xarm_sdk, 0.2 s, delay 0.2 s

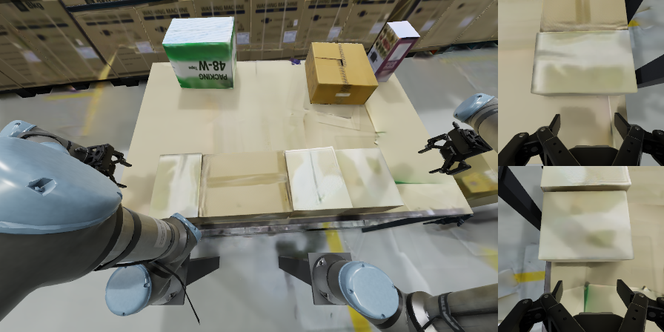R 409 -712 260, -1 32 -95, 100 6 0, 88. L 354 480 247, 2 -33 -94, -100 -5 0, 87. Camera 82 -1 905, 44 0 -90, 0 -100 0
right.set_servo_cartesian([408.8, -711.7, 259.6, 179.7, -18.9, 93.3])
right.set_gripper_position(850)
left.set_servo_cartesian([354.3, 479.9, 247.5, -179.9, -19.2, -87.0])
left.set_gripper_position(848)

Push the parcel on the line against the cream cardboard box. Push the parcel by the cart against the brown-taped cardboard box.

right.set_servo_cartesian([408.9, -711.2, 256.6, 179.8, -19.0, 93.2])
left.set_servo_cartesian([354.4, 479.7, 246.6, -179.9, -19.2, -87.0])
